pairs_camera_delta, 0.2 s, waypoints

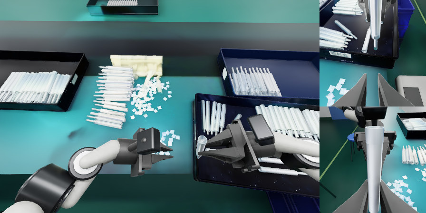R 99 99 303, -98 15 14, -5 -84 55, 14. L 23 125 346, 90 18 39, 5 85 -52, 15. Camera 488, 1 -52 -85

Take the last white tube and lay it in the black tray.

R: position x=+39 y=-1 z=+3 rotation rx=+0.5 ry=+12.9 rz=-6.8 grip=-14 | L: position x=-41 y=+0 z=-5 rotation rx=-0.4 ry=-0.6 rz=-0.2 grip=-1
